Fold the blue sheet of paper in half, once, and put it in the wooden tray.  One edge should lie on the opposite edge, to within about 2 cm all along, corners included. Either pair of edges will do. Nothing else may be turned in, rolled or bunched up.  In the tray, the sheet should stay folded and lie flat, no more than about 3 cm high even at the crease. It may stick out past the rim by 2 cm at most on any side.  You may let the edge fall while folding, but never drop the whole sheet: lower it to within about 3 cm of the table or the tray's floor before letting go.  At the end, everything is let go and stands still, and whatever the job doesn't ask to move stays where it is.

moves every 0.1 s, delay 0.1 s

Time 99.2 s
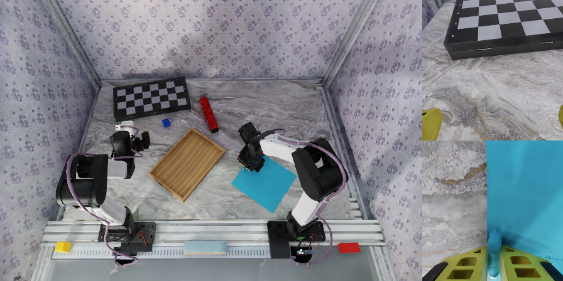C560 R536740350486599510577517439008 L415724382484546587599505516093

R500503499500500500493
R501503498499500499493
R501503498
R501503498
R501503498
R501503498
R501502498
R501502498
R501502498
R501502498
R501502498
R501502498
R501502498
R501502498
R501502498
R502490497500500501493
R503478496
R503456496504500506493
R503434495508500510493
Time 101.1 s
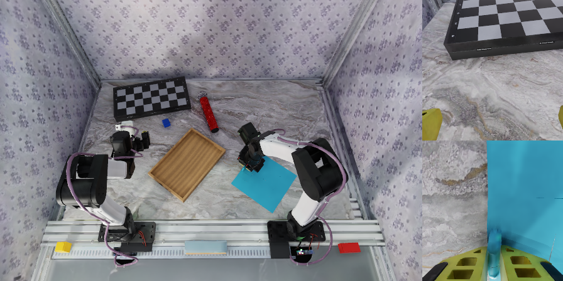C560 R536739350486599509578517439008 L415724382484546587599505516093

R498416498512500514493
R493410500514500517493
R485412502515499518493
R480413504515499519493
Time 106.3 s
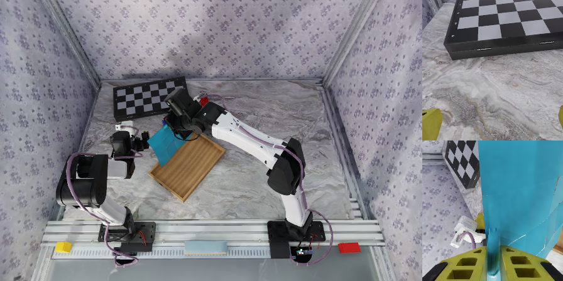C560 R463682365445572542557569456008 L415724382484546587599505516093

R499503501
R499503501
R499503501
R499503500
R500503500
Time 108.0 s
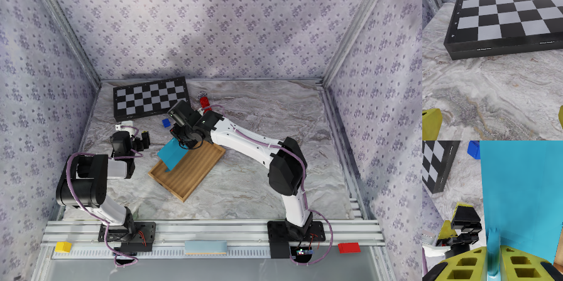C560 R469698361455582535565557450008 L415724382484546587599505516093

R511552489486500484493
R507561492485500482493
R503562495484500482493
R501556497486500485493
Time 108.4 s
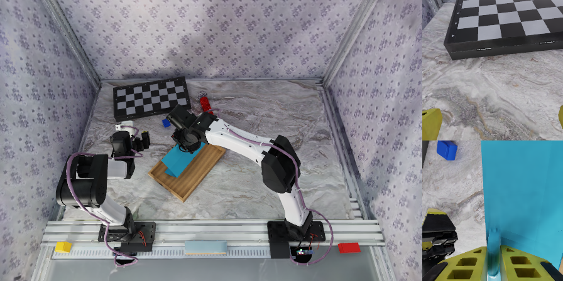C560 R470711360466590528571544446008 L415724382484546587599505516093

R500550497487500486493
R500547496487500487493
R500543496488500488493
R503540495488500489493
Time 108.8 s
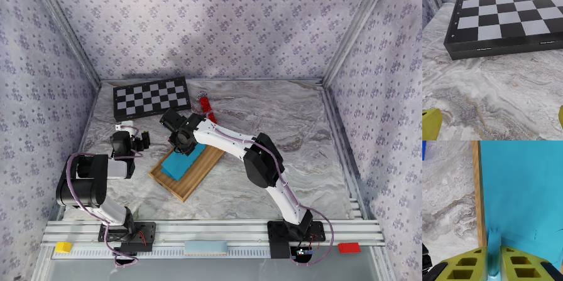C560 R466722362473594523574535443008 L415724382484546587599505516093

R506532492489500490493
R506528492489500491493
R506527491490500491493
R506528492490500491493
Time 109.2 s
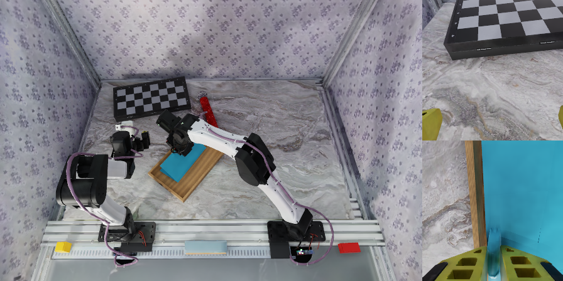C560 R465726363476595520576531443008 L415724382484546587599505516093

R508529491490500490493
R509529490489500490493
R509528490489500490493
R510528490490500490493
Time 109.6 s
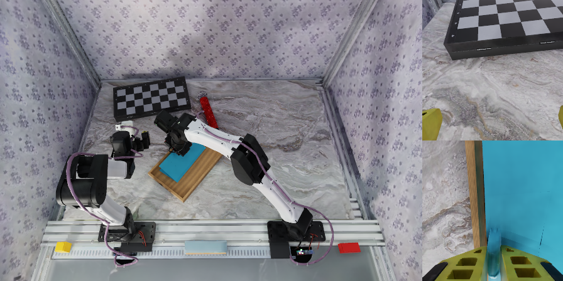C560 R463729364478596518576528442008 L415724382484546587599505516093

R511527490490501491493
R512525489490501491493
R512522489491500492493
R512520489492501493493
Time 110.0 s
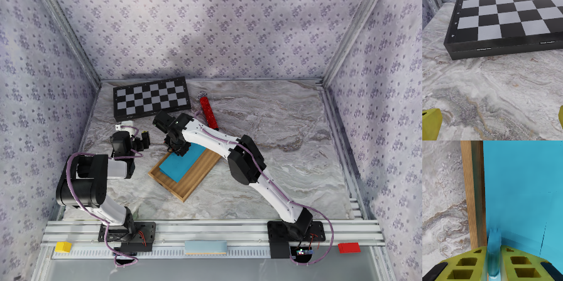C560 R463731365480597517577526442008 L415724382484546587599505516093

R513519488492500493493
R512519489492501493493
R513520489492501493493
R512518490492501493493
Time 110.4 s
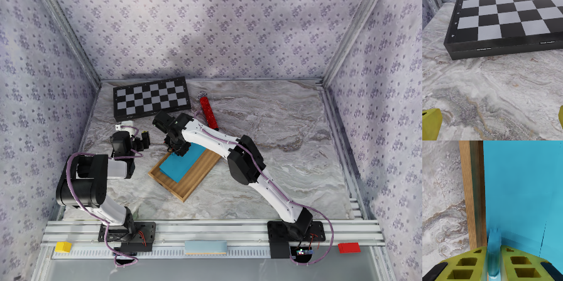C560 R464732364482597515577523441008 L415724382484546587599505516093

R509514492494501495493
R506506496496501497493
R503499499
R501496501
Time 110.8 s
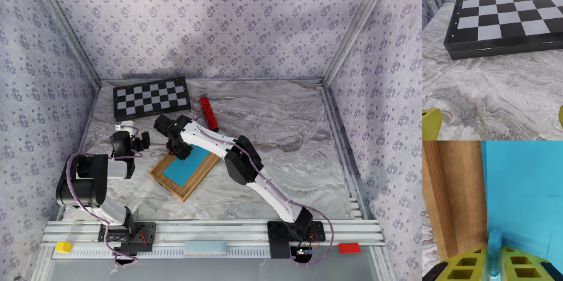C560 R466736361487599509579516440008 L415724382484546587599505516093

R500498502
R499498501
R498498501
hold
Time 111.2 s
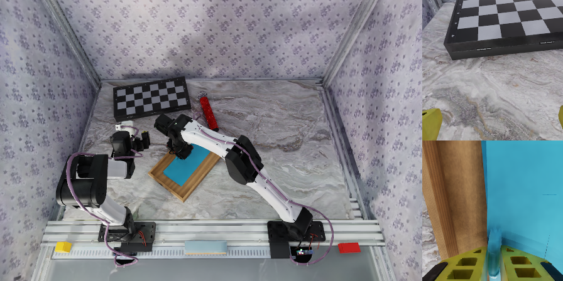C560 R466735362487599509578516440008 L415724382484546587599505516093

hold
hold
R500502499500499500519
R500502499500499500519
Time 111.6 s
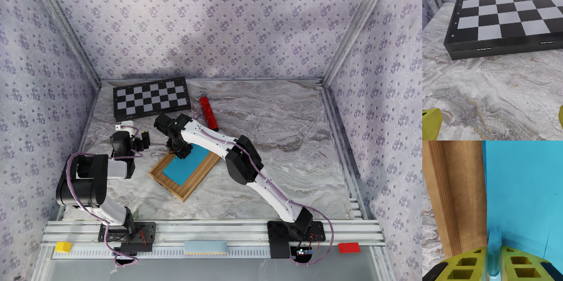C560 R466735362487599510578517439011 L415724382484546587599505516093

R500502500500499500515
hold
hold
hold
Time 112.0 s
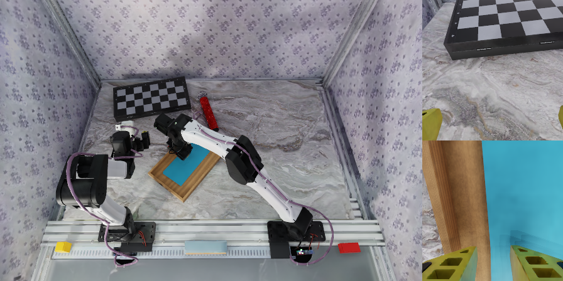C560 R466735362487599510578517439026 L415724382484546587599505516093

R500499500
R500496500
R506475496500500500514
R511455492500500500514
R519436486501500500540
R523418484502500502535
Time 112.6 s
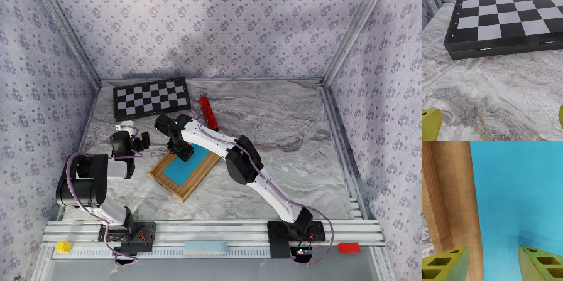C560 R469734360490599507578512439054 L415724382484546587599505516093

R518425487503500504539
R523426483503500504521
R530435479501500502511
R526453481
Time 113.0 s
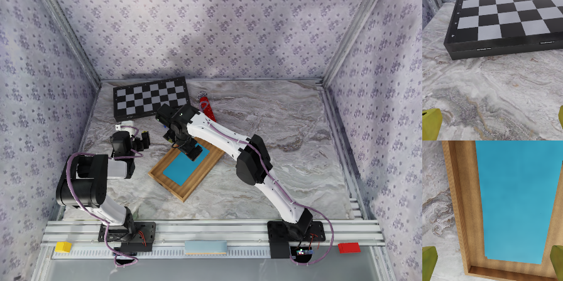C560 R474714356487599509578516439093 L415724382484546587599505516093

R518464487
R510476493
R507483495
R506483495
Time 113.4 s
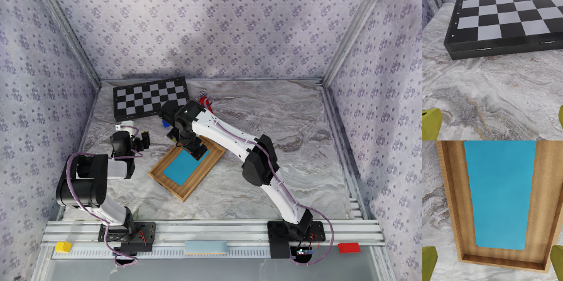C560 R477710354488599509578515439093 L415724382484546587599505516093

R506483496
R505483496
R504485497
R502491499
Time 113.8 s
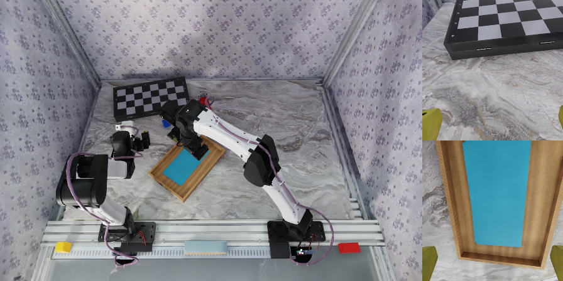C560 R478706353486599510578517440093 L415724382484546587599505516093

hold
R500504500
R499505501
R499504501
R499504501
R499504501
R499504501
R499504501
R499504501
R499504501
R499504501
R499504501
R499504501
R499503501
R499503501
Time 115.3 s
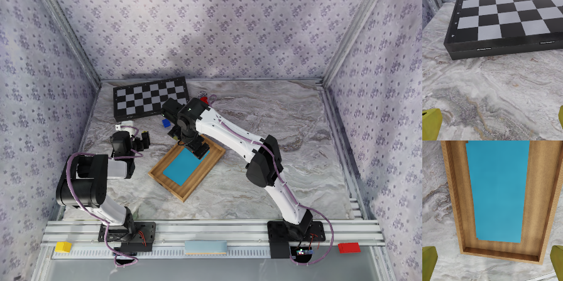C560 R478704353486599510578517440093 L415724382484546587599505516093

R499502500
hold
hold
hold
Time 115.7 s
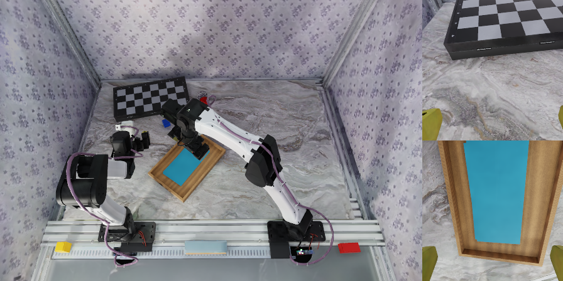C560 R478706353487599509578516439093 L415724382484546587599505516093

hold
hold
hold
hold
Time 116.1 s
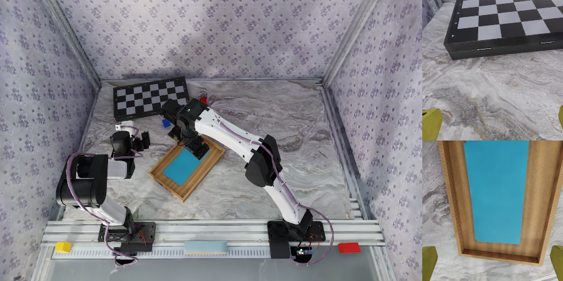C560 R478706353487599509578516439093 L415724382484546587599505516093

done
